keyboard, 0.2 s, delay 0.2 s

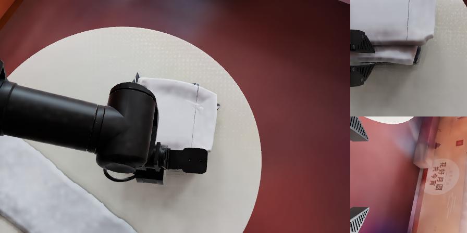R 444 781 138, 6 60 80, 100 1 -8, 108. L -38 864 219, 6 97 24, -9 25 -97, 19. Camera 957, 0 93 37, 100 0 0

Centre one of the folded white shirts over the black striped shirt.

L> d1 s1 x1
